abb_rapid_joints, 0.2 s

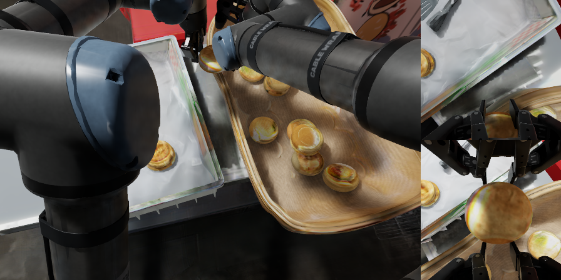R joints -65 -119 -95 -45 101 -44, 647 -83 244, 9 25 -96, 94 -34 0, 38. L joints -101 -129 -74 -68 87 -81, 687 21 237, -2 -5 -100, 94 -34 -1, 39. Camera 72 -11 894, 45 0 -89, -2 -100 -1
T_ROB_R: MoveAbsJ [-64.7,-118.6,-95.4,-45.0,101.1,-44.2], vmax, fine, tool0;
T_ROB_R: g_MoveTo 37.9;
T_ROB_L: MoveAbsJ [-100.5,-129.3,-73.8,-68.0,87.1,-81.2], vmax, fine, tool0;
T_ROB_L: g_MoveTo 38.9;

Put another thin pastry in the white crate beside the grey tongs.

T_ROB_R: MoveAbsJ [-62.9,-119.5,-94.2,-44.6,100.4,-40.4], vmax, fine, tool0;
T_ROB_R: g_MoveTo 38.2;
T_ROB_L: MoveAbsJ [-99.0,-128.9,-73.9,-68.3,87.1,-77.6], vmax, fine, tool0;
T_ROB_L: g_MoveTo 38.6;
